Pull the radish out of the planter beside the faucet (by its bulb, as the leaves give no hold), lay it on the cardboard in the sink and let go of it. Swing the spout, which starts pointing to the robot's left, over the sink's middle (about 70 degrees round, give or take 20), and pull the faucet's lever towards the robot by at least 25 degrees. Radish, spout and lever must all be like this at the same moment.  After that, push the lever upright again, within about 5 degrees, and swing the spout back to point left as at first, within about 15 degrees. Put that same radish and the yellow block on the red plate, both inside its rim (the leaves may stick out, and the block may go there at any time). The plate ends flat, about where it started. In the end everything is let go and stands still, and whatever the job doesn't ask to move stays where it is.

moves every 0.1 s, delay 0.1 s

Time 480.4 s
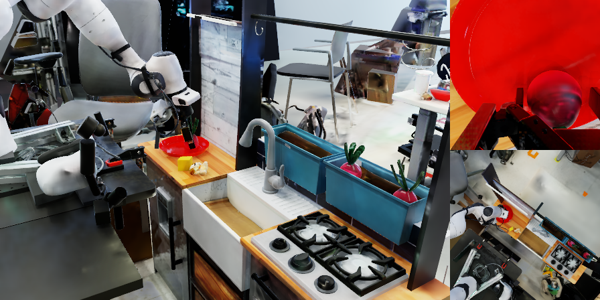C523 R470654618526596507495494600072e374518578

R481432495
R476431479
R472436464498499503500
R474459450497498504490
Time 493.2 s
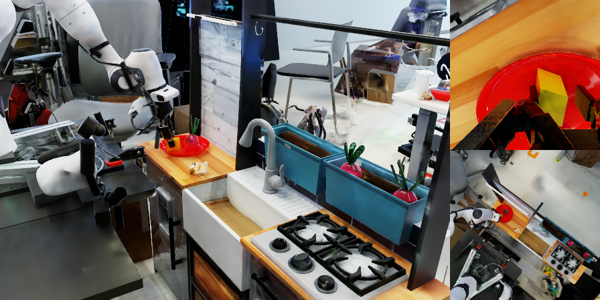C523 R451653616524597502494500600046e362512580

R499497499
R499497499
R499498499
R499498499
R498498499
R498498499
R498499498
R498499498
R498500497
R498500498
R498500499
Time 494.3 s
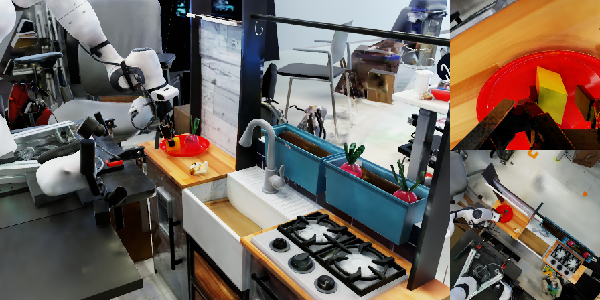C523 R451652616524597502494500600046e362512580

hold
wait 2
R495486500
R492472499
R487452497500500500507
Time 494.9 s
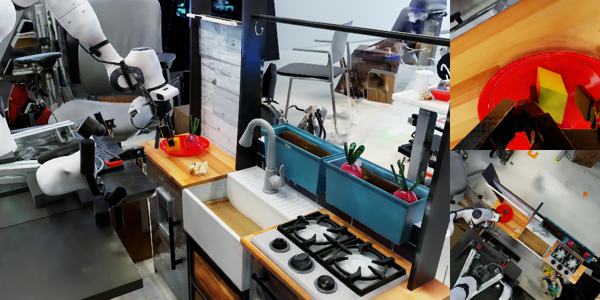C523 R451651616524597501494500600046e361510580

R482437495500500501507
R478431490500500501521
R477431485499500502516
R477437482499501502532
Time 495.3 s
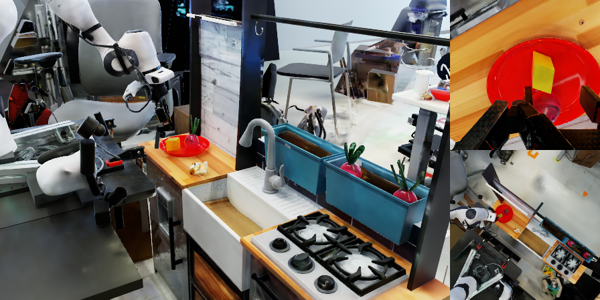C523 R448635616526597503493499600059e354499577

R479443481499501502524
R483456484499502502516
R487466488499502502507
R492479493
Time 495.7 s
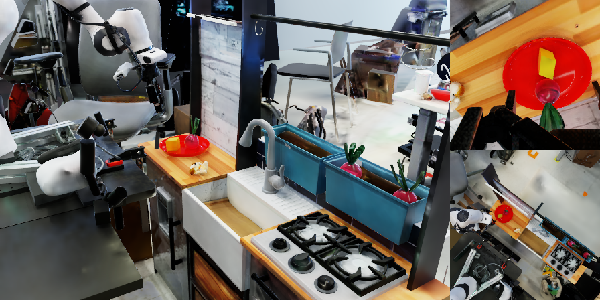C523 R443619611525597502492500600088e347485572

R497488497
R500493500
R502495502
R503496503
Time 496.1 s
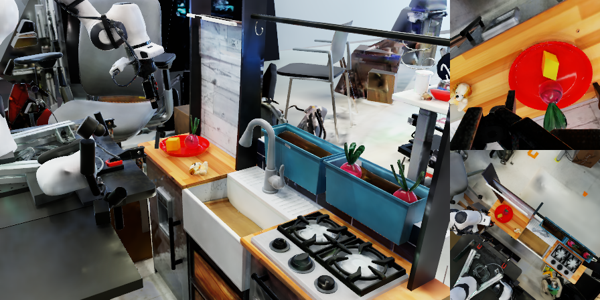C523 R441616609523597502492500600088e345481569

R502497503
R502498503
R501499503
R501499503
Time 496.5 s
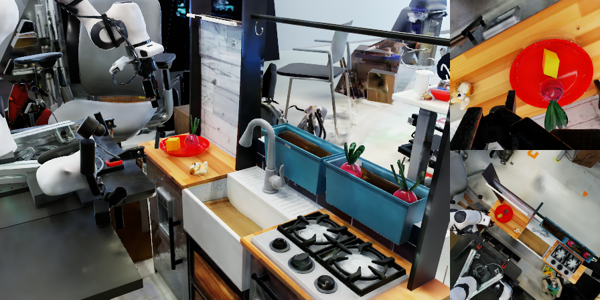C523 R441615609524597501494501600088e345481569

R501500502
R501500502
R501500502
hold
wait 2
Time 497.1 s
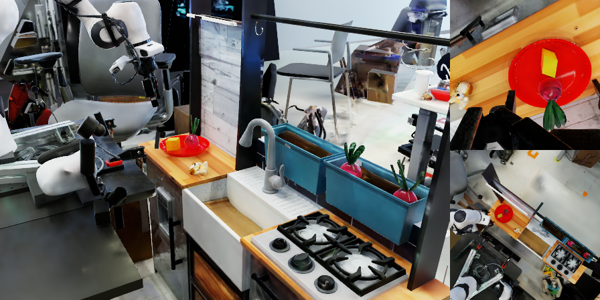C523 R441615610524597501494500600088e345481569

hold
hold
hold
hold
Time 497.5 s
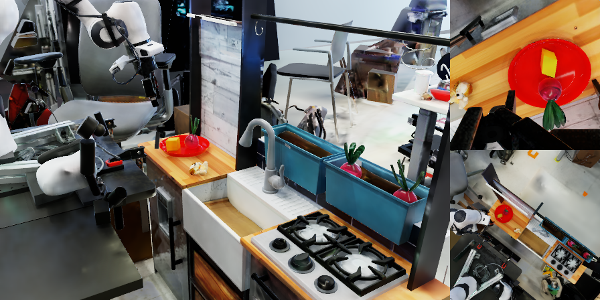C523 R441615610524597501494500600088e345481569

hold
hold
hold
hold
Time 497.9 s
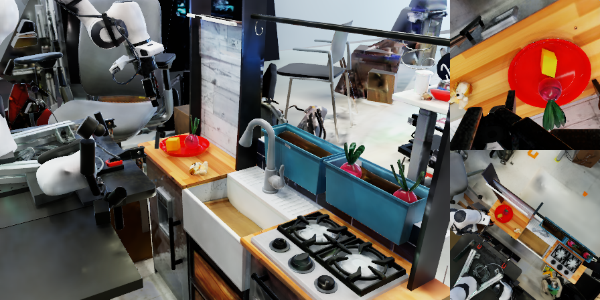C523 R441615610524597501494500600088e345481569

hold
hold
hold
hold
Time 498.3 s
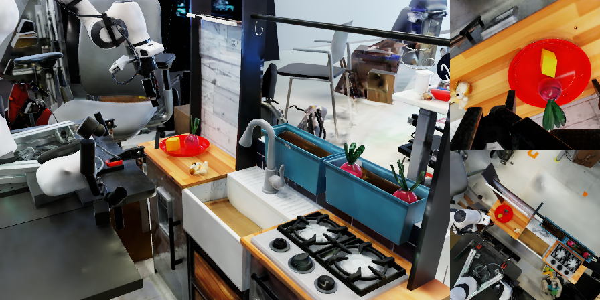C523 R441615610524597501494500600088e345481569

done
